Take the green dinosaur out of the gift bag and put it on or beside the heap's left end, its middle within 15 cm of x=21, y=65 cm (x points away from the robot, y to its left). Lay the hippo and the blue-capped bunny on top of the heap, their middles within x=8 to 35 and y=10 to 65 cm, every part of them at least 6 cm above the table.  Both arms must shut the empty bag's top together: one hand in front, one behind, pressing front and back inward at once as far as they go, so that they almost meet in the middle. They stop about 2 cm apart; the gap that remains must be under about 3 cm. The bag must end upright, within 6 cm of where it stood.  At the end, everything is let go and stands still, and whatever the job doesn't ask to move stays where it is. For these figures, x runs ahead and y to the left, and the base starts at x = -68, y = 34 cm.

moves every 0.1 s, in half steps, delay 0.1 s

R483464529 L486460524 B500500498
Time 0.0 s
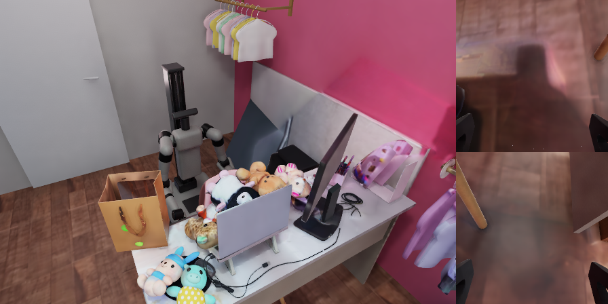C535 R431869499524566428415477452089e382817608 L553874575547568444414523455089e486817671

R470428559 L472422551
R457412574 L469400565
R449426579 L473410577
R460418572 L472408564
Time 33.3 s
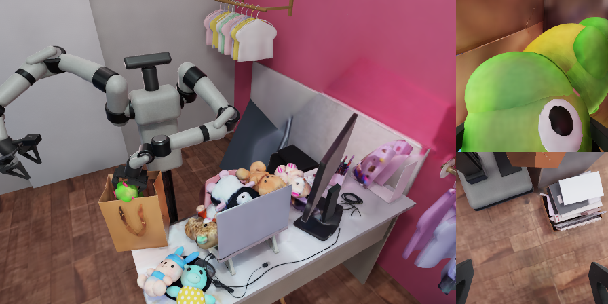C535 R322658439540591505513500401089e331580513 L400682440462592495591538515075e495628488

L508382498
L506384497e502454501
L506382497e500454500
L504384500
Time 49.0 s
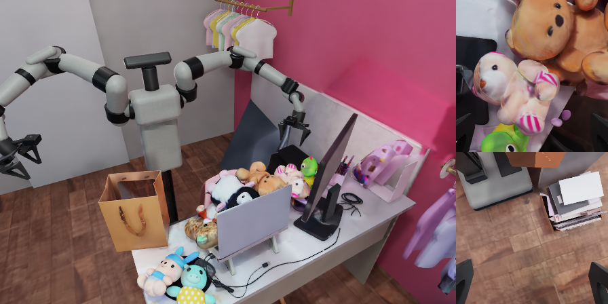C535 R322658439540591505513500401089e331580513 L565670506478590464415500553089e503592567

L437486457
L460486469
L462488474
L454494472498494499500
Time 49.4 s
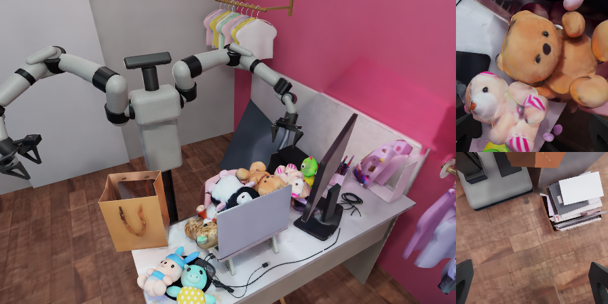C535 R322658439540591505513500401089e331580513 L556668500478590464415500552089e500590570

L434496457
L457494470497496501500
L460494473
L452496471497494501500
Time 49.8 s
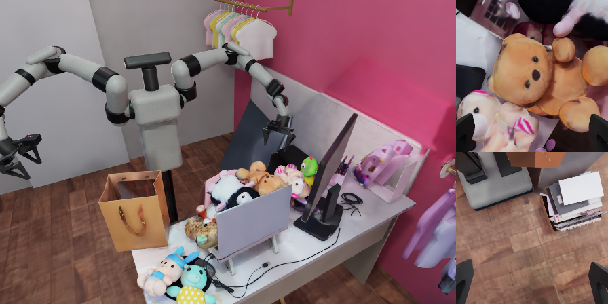C535 R322658439540591505513500401089e331580513 L546668493479590463414500550089e498590572

L431496455
L455494471
L458496473
L447498464499496502500
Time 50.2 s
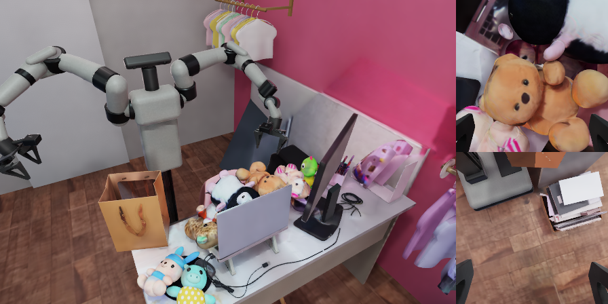C535 R322658439540591505513500401089e331580513 L537668487479590461413501549089e497589572

L428498452
L448496465
L453496470499498502500
L448498465
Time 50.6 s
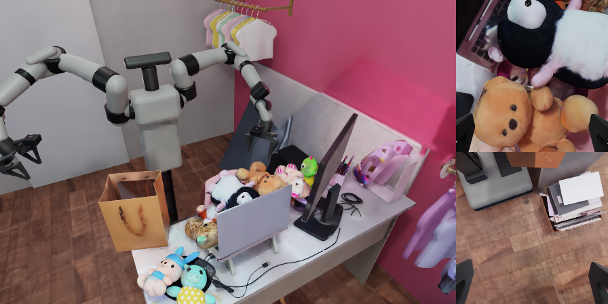C535 R322658439540591505514500401089e331580513 L527667480479590461412501547089e498589571

L429498454499500502500
L449498468
L453498470497498501500
L448498465
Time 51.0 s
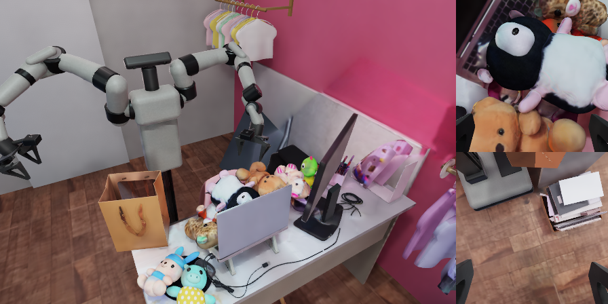C535 R322658439540591505514500401089e331580513 L517668473480589460411501546089e500589568

L428496456
L449496468e520508479
L454494468499498502500e521510478
L447508471501494503500
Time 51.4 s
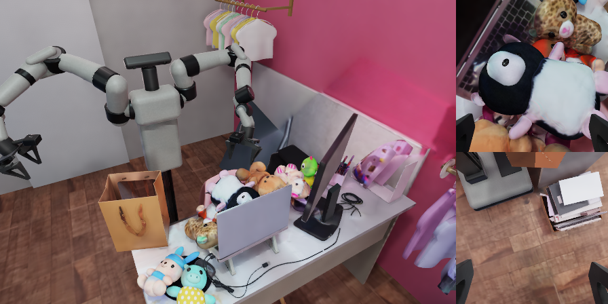C535 R322658439540591505514500401089e331580513 L507666464481588458411502546089e503590563

L432514470504496505500
L443500471
L450498470
L448500465500498500500
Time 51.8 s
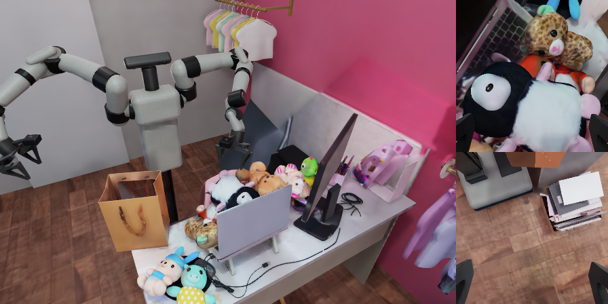C535 R322658439540591505513500401089e331580513 L498667459481589458410501543089e507592556

L431500455
L450502470501500503500
L456506469
L458510461500496500500
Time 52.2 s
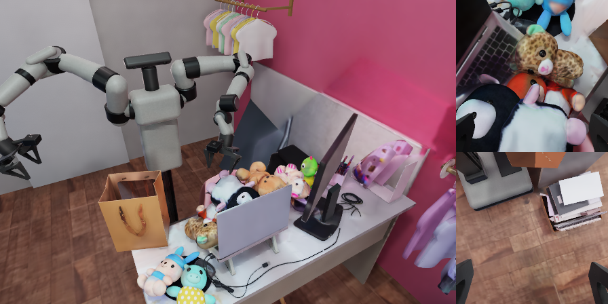C535 R322658439540591505514500401089e331580513 L487667451480588457410501543089e510594547

L437510452
L453508470501500503500
L463512468502496501500
L464520458500492500500
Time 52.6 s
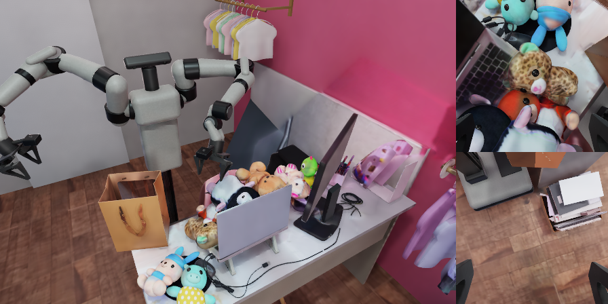C535 R322658439540591505513500401089e331580513 L479669443481588456409501541089e512598536

L446526448501494503500
L455518466
L466524466502494501500e483496447
L471534457500490500500e477496437
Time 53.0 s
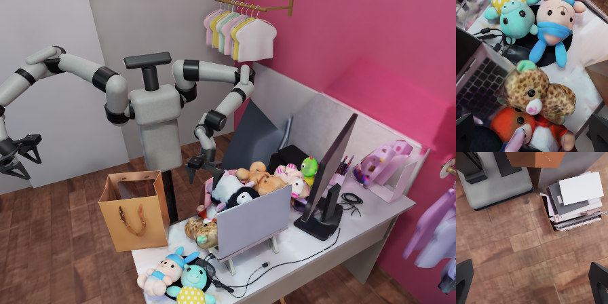C535 R322658439540591505513500401089e331580513 L472673435483588456407500536089e512602523

L465534442498490499500
L469516460
L478528465502494501500
L487538457500490500500e456478442
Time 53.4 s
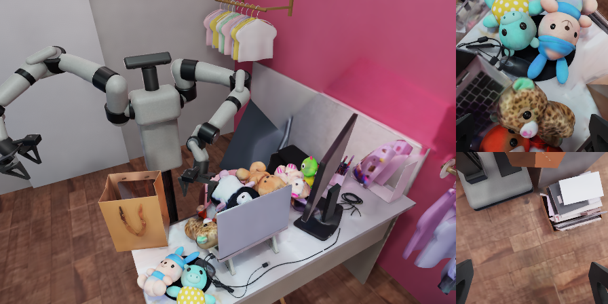C535 R322658439540591505513500401089e331580513 L467680426486588455405500531089e507602512

L482544445501490498500e447484430
L477522462500496500500
L477524462499494502500
L484544462500490500500e462508449
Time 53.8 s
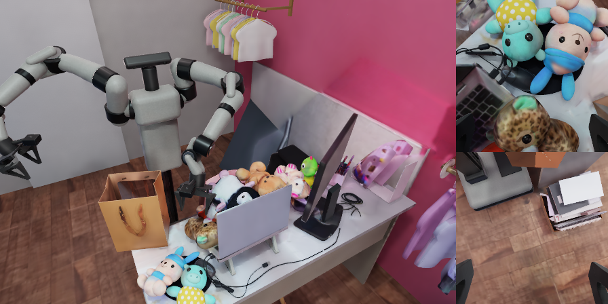C535 R322658439540591505513500401089e331580513 L465687417489588454403501524089e500601501

L486558454500488500500e451516439
L480538473
L480532469499494502500
L489552469502490501500e467530459
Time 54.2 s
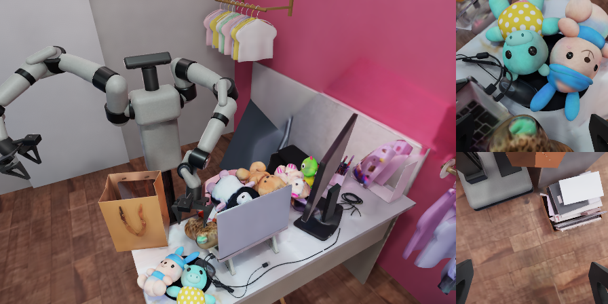C535 R322658439540591505513500401089e331580513 L464696409493588452402502518089e493604492

L488560468502490501500e462534457
L486564476502492501500
L487560474501492503500
L492562482503492504500
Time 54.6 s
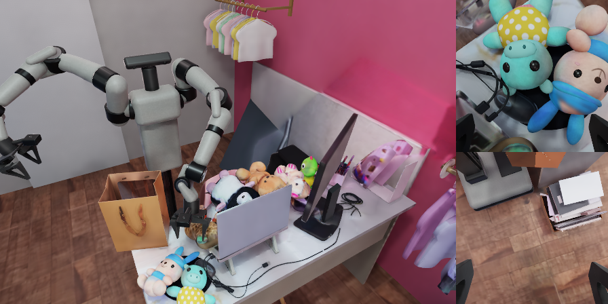C535 R322658439540591505513500401089e331580513 L463707402496588452401501511089e487611485

L494538490e470514479
L493528492500496500500e468506483
L494520485
L493520483497496501500
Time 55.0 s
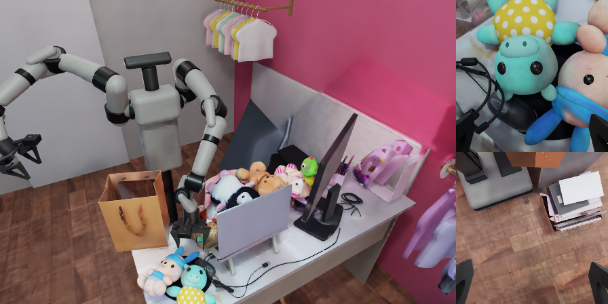C535 R322658439540591505513500401089e331580513 L463715400498588453400502507089e482617481

L494526494
L495522497502498501500
L498516495
L497514496500498500500e483504493
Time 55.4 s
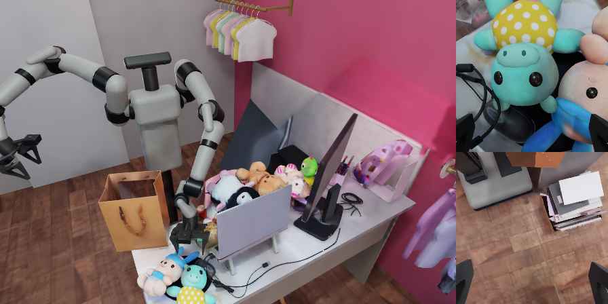C535 R322658439540591505513500401089e331580513 L462719398499588452400501505089e480620480

L496514498e483504493
L493514496
L497506494
L496506500
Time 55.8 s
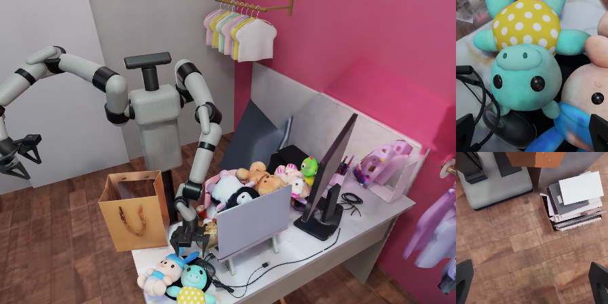C535 R322658439540591505513500401089e331580513 L462722397500588452400502504089e477622478

L497502501
hold
hold
hold
hold
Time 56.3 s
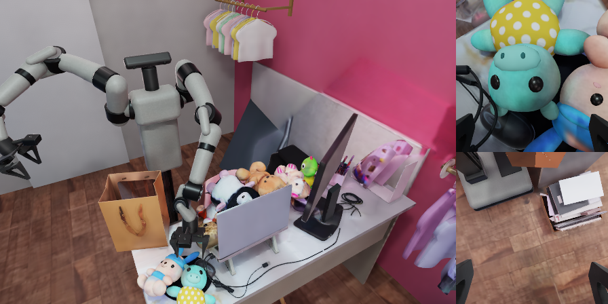C535 R322658439540591505513500401089e331580513 L462722397499588452400501504089e477623478

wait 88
L508524489500510500500
L516550479500524500500
L515562481503520499500
L502558483504510500500
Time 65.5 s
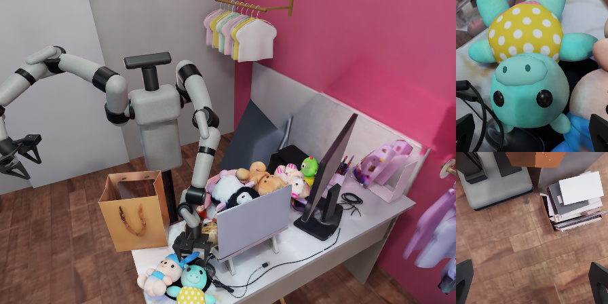C535 R322658439540591505513500401089e331580513 L465728393495587451401502513089e474627477

L485548481501506503500
L482544483
L488536489
L489530492
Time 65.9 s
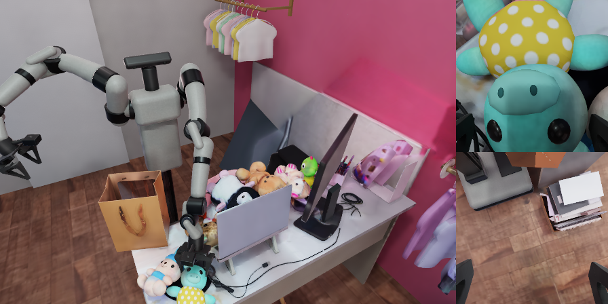C535 R322658439540591505513500401089e331580513 L465737389493587452401501516089e465637475

L488526493
L488528493
L486518497504500502494e462524498
L491512500502502501494e480516498
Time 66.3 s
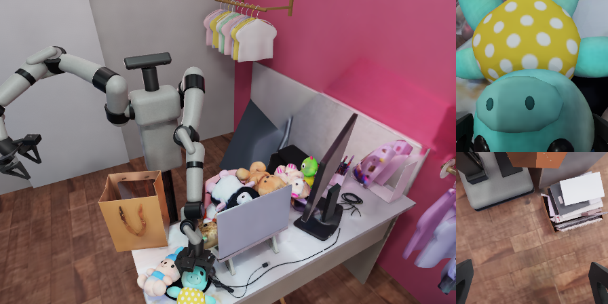C535 R322658439540591505514500401089e331580513 L465741387493587452401501516088e455643475

L494510503503502499489
L500506504501500498489e498504499
L508504502501498498489
L505504503502498501489e500502500
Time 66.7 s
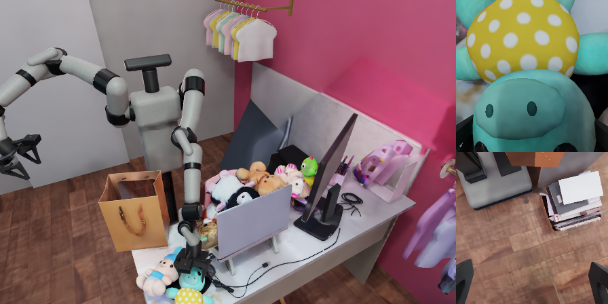C535 R322658439540591505514499401089e331582513 L463742386492588452402501518079e453644474

L507504504500498500494
L496504503500500500494
L497498485500500500494e479516497
L500492470501498498504e469532499
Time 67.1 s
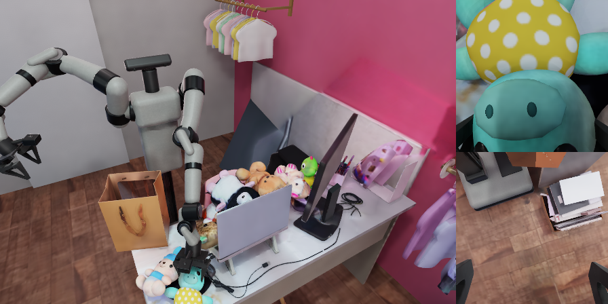C535 R322658440540591506513500401089e331582513 L464741387493588453401501517079e454644474

R499504497 L482472470
R500510500 L476452473
L497430485
R500494500 L514422496
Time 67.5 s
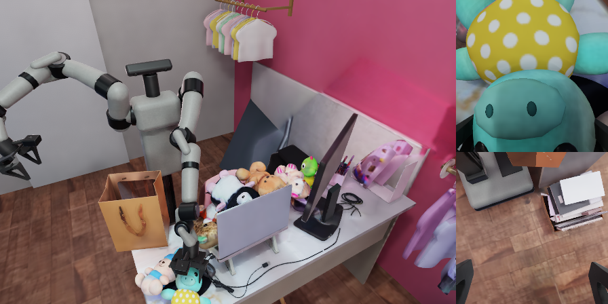C535 R322659439540591506513500401089e332586514 L459736383491588454402499517079e454642474

R498492499 L534404512496498495500
R500496500 L532388520496496495500
R501496498 L519380528
L513378530496498495500
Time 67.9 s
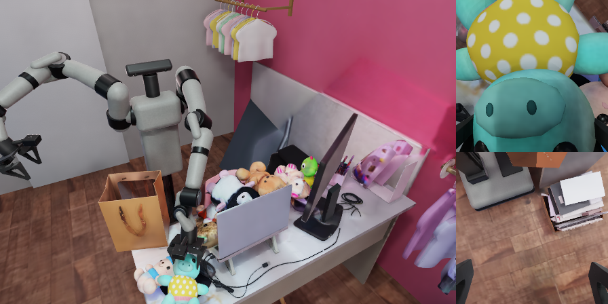C535 R322658440540591506513500401089e332586515 L460719387491589454402499518079e469625476

L501382535497504496500
L494382536497506496500e539412546
L486384538496508498500e534420550
L486392542497510496500
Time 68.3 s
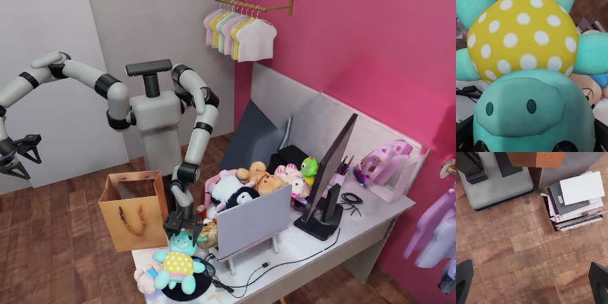C535 R322658439540591506513500401089e332586515 L456697394489588454402499522079e475606483

L490396547500508496500
L477386542498508499500
L484426525497506501500
L499470511e509486516
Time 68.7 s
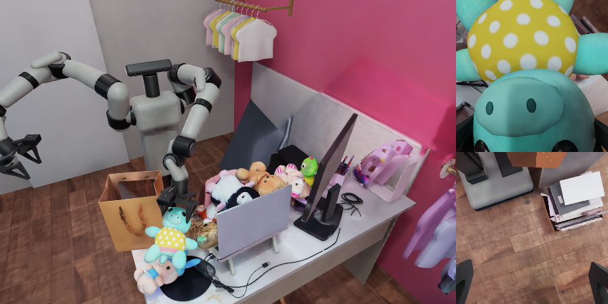C535 R322658439540591506513500401089e332586515 L452678402487588455404501529079e477593491

L505502507
L503502506
L500498504
L500496504
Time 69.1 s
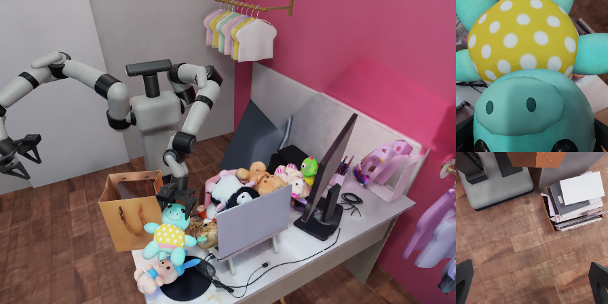C535 R322658439540591506513500401089e332586515 L452677403486588455404500529079e478592493

L501496503
hold
hold
hold
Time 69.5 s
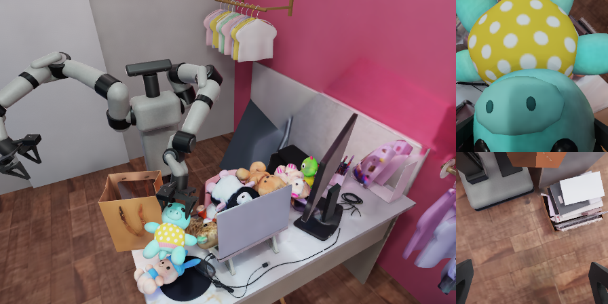C535 R322658439540591506513500401089e332586515 L452677403487588455404501529079e479591495

hold
L507490524493512505500
L513478551485524507500
L529472564481528510500
L536470563483526511500
L533470561483528511500
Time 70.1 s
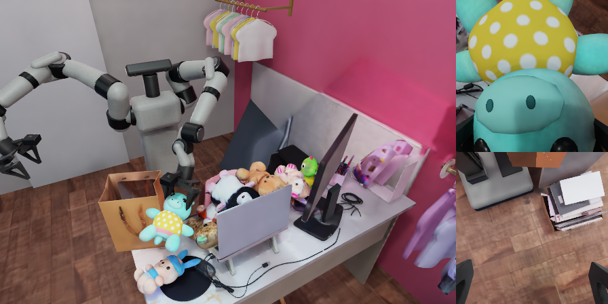C535 R322658440540591505513500401089e332586515 L454672413474582450411499545079e485586506

L527472563481530510500
L534480564483528511500
L541482563483528511500
L547488560485522510500e538518585
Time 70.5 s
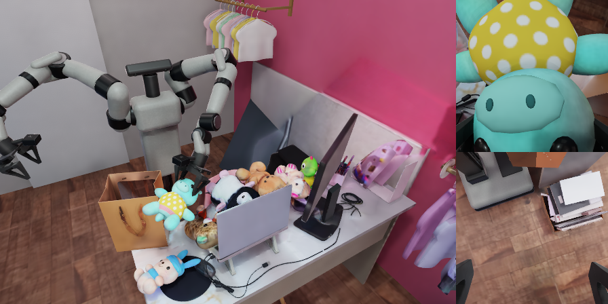C535 R322658440540591505513500401089e332586515 L459667425457573447422500563079e492584523

L550494559488518509500e534522580
L542500548491514509500
L547506548493510508500
L548510549493510508500
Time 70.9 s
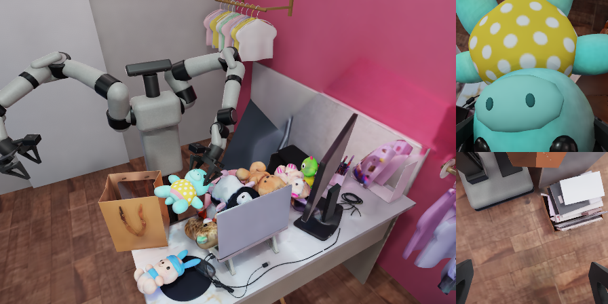C535 R322658440540591506513500401089e332586515 L469665435447566447430502572079e498586537

L556512551493510508500
L560516549495510509500
L566516545493508508500
L566518547494508506500
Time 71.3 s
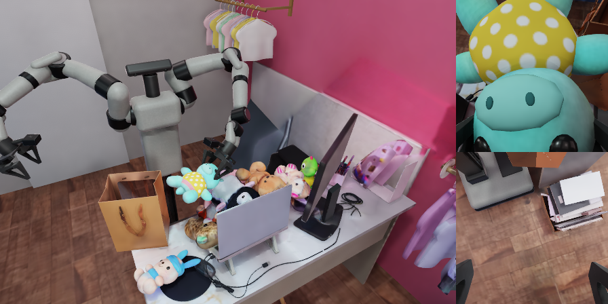C535 R322658440540591506513500401089e332586515 L479665444440560447436503577078e500589546

L563520548496508507500
L561520547496508507500e518532530
L560522549496508507500e518532526
L562520550496508507500
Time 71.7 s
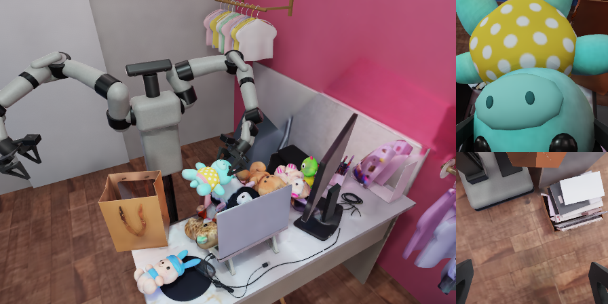C535 R322658440540591506513500401089e332586515 L491667453435555449441504580078e502594551

L565522549494508506500
L561520547494508506500
L559522546494510506500
L558522548493510508500
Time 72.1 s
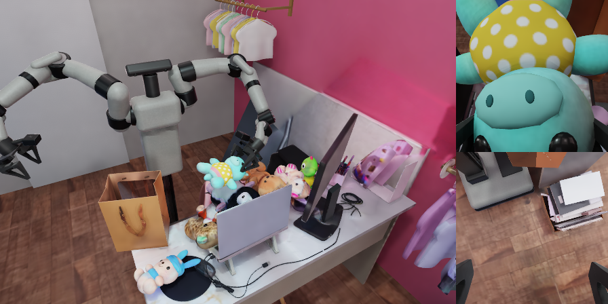C535 R322658440540591506513500401089e332586515 L503669461430550450445507583078e505598553

L558522545494510511500
L557530547495508509500
L556534544496508507500
L548536542499508506500
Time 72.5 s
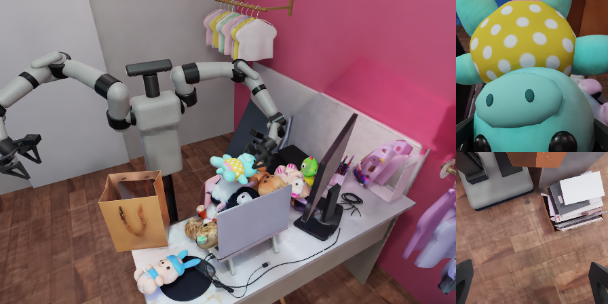C535 R322658440540591506513500401089e332586515 L515672469424544452450509586078e508604551

L533548527
L515556515
L502556508e517538486
L502544505e514532492
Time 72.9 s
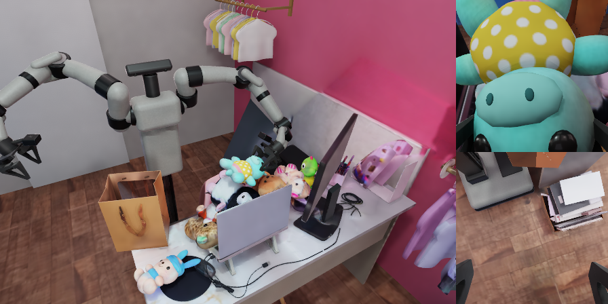C535 R322658440540591506513500401089e332586515 L523680474423543452451509587078e512610548

L501530510
L499530515
L497528510
L497528505
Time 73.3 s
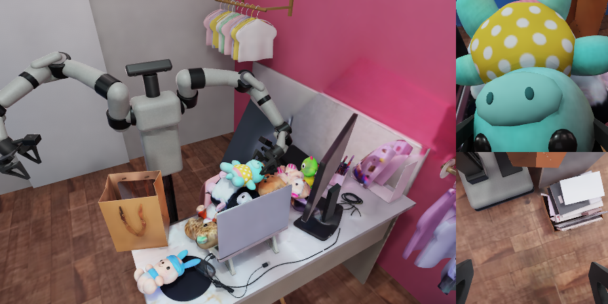C535 R322658440540591506513500401089e332586515 L524684475423542452451509587078e514613547

L494522503
L494518499
L496518498
L496524500
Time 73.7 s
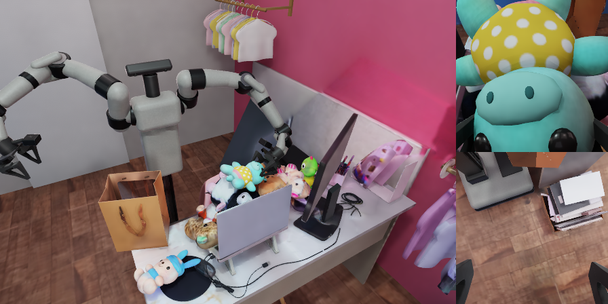C535 R322658440540591506513500401089e332586515 L524687475423542453452508587078e514615546

L494524499
L493522501
L492518502502502501514
L493516505502502501512
